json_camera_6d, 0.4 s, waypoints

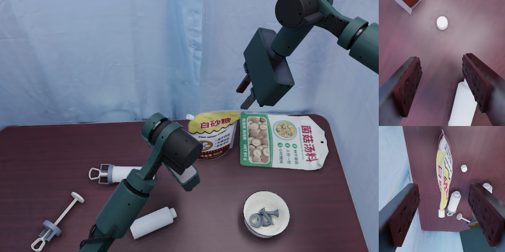R 128 -69 822, -33 53 78, 13 84 -52, 39. L -27 110 865, 12 39 91, 62 69 -38, 33. Camera 918, 0 -53 -85
{"right": {"position": [0.128, -0.069, 0.822], "rotation": [0.933, 0.075, 0.351, 0.128, 0.843, -0.522], "gripper": 0.039}, "left": {"position": [-0.027, 0.110, 0.865], "rotation": [0.778, -0.608, 0.158, 0.617, 0.691, -0.375], "gripper": 0.033}}

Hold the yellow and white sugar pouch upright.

{"right": {"position": [0.128, -0.067, 0.823], "rotation": [0.931, 0.076, 0.356, 0.132, 0.842, -0.524], "gripper": 0.040}, "left": {"position": [-0.051, 0.106, 0.822], "rotation": [0.781, -0.607, 0.149, 0.612, 0.696, -0.376], "gripper": 0.033}}
